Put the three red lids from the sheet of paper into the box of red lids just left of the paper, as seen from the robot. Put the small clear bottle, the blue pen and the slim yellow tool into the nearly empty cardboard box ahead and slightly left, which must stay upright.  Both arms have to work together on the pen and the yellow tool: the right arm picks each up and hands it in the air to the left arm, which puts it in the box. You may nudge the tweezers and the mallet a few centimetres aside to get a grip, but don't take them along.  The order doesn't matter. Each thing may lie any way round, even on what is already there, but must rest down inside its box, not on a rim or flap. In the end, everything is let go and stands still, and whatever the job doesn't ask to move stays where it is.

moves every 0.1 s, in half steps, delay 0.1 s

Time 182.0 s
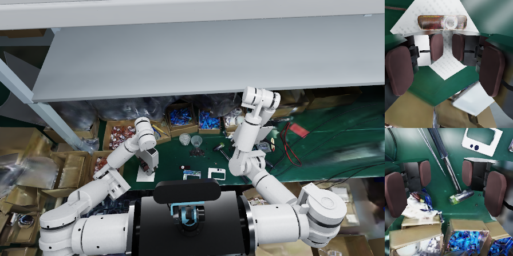C559 R557785383482598496403482484057e549739345 L430816368488599488573501431024e393756340

L500498506
L502500504
L504500504
L504500504
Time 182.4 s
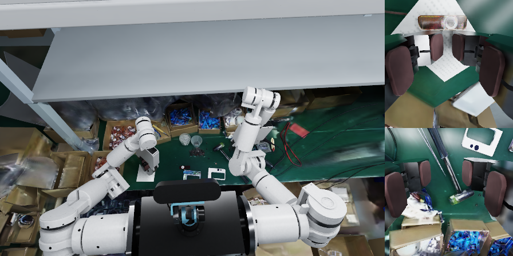C559 R557785383482598496403482484057e549739345 L430816369487599488573501431024e392755341

hold
L502500502
L504500504502500498500
L504500504
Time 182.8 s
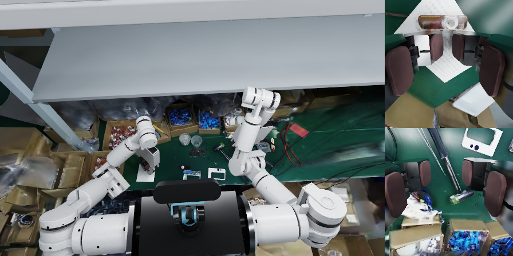C559 R557785383482598496403482484057e549739345 L431816369488599489573501432024e392754341

L502500502
hold
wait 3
L506500506
L511500513
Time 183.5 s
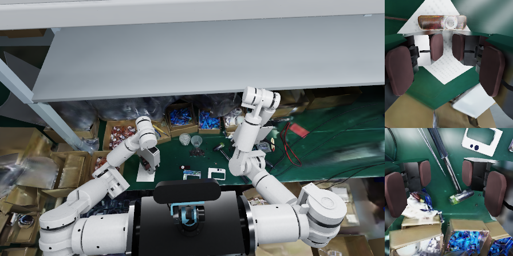C559 R557785383482598496403482484057e549739345 L432816370488599489573501431024e392754342

L511500517
L513500517
L511500515502500498500
L509500511
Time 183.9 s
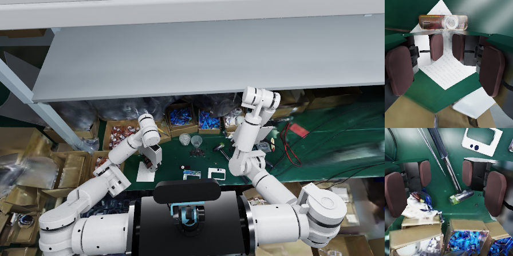C559 R557785383482598496403482484057e549739345 L434816373488599489573501431024e393752343

L502494504502500498516
L498488498504500496516
L502492504504500496534
L505494512504500494530
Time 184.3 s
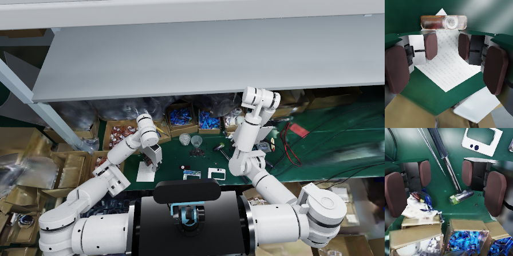C559 R557785383482598496403482484057e549739345 L436814375491599492572502431051e393752343

L503494514504500494508
L503496512
L503496512504500496500
L503496512
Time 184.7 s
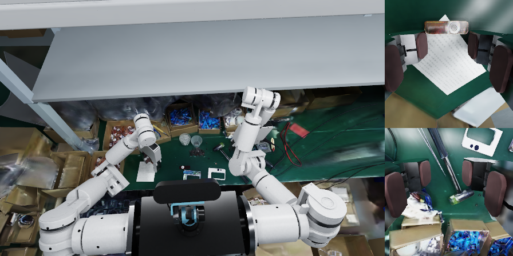C559 R557785383482598496403482484057e549739345 L436813377494600496573501431070e391752343

L503498508502500498500
L503498508502500498500
L501498508502500496500
L502498506
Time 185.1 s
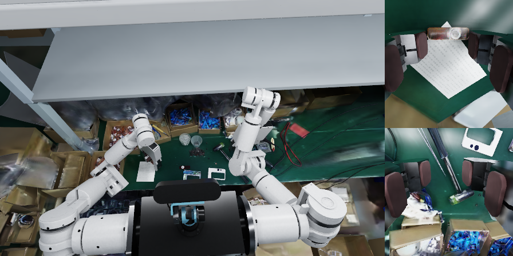C559 R557785383482598496403482484057e549739345 L437813379496600497572501431070e390752343

L502500504502500498518
L504500504504500498518
L502502502504500496500
L502502502
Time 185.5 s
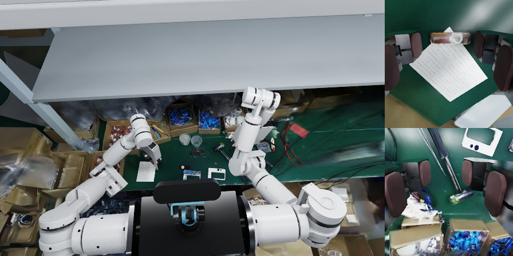C559 R557785383482598496403482484057e549739345 L438812381498600500572501431088e389753342

L502502502502498498500
L504500504504500498500
L504500504502500496500
L502502502502500496500
